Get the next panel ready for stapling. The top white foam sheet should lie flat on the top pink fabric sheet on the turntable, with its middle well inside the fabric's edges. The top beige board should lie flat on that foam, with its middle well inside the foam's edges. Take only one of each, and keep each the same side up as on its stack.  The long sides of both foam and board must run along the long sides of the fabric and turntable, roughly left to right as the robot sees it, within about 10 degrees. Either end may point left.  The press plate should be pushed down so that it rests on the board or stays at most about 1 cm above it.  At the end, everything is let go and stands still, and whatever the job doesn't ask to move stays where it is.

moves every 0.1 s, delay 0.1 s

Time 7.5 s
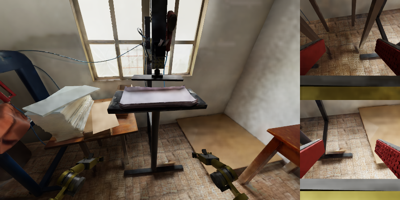C530 R602704383499567575600498503084e611649241 L393711376498569572600501502084e392649236 E500530

B508483501
B509483501
B509483502
B509483502
B508483501
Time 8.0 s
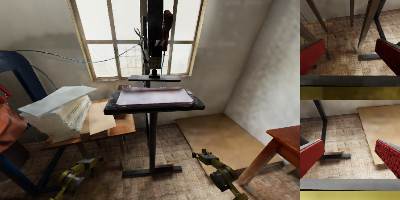C531 R602703377498567575600498504084e612648235 L394709369497569572600501502084e393648229 E500530

B508483501
B508483501
B508483501
B506487501
B504492501
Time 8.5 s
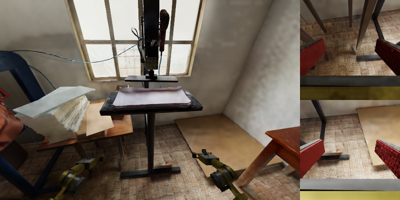C530 R602705383499567575600498503084e611649241 L393711376498569572600501502084e392649235 E500530

hold
hold
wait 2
R500493500e500493500 L500493500e500493500
R500486500e500486500 L500486500e500486500
R500483500e500482500 L500482500e500482500
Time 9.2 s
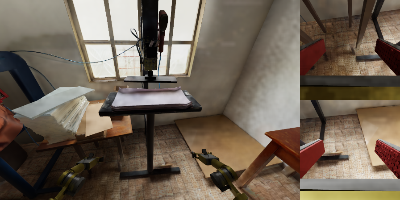C530 R601702382499567575600498502084e609647240 L393709377498569572600501501084e390647237 E500530

R500482501e500482500 L500482500e500482500
R500482500e500483500 L500482500e500483500
R500483500e500483500 L500483500e500483500
R500483500e500482500 L500483500e500482500
R500482500e500482500 L500482500e500482500
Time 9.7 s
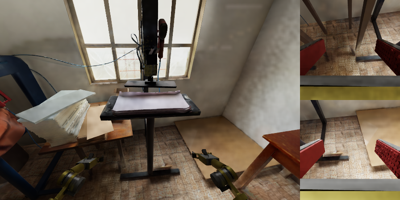C530 R600703382499567574600498503084e608647241 L391709377498569572600501501084e389647236 E500530

R500482500e500483500 L500482500e500483500
R500482500e500483500 L500482500e500483500
R500483500e500482500 L500482500e500482500
R500483500e500482500 L500483500e500482500
R500487500e500487500 L500488500e500487500
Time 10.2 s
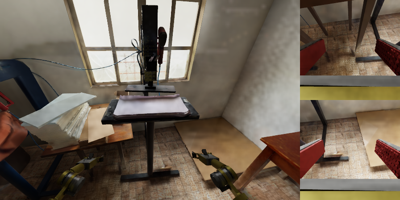C530 R602703381499567574600498503084e611648239 L394710375498569572600501502084e392648235 E500530

R500494500e500495500 L500494500e500495500
Re500498500 Le500498500
Re500498500 Le500498500
Re500498500 Le500498500
Re500498500 Le501498500
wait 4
L495494497501502502500
L490489494503504504500
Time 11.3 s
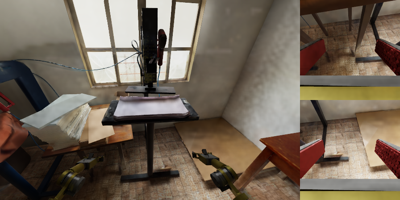C530 R604699385499567574600498502084e612643243 L395704379498569573600501501084e391643238 E500530

L480480487505507508496
L473472481507510511500
L466465477509512514493
L461462473510512516495
L460460472510512517495
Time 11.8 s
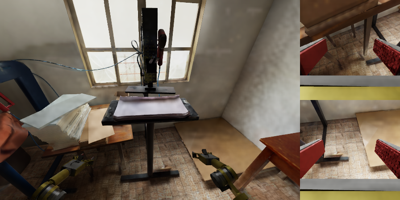C530 R604699385499567574600498502084e612643243 L382689371499558581597522485079e375637223 E500530

L460461471510512518500
L460459475510511518495
L460458478509511519500e470462466
L460455483510510521494
L461453486511509521500
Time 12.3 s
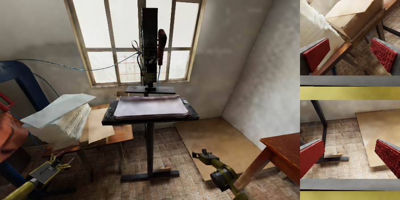C530 R604699385499567574600498502084e612643243 L360665358501540592577558474072e357620202 E500530

L463451491510509521495
L463451496510508522500
L465448502510507523495
L466447506510506523500
L468447510510506522494
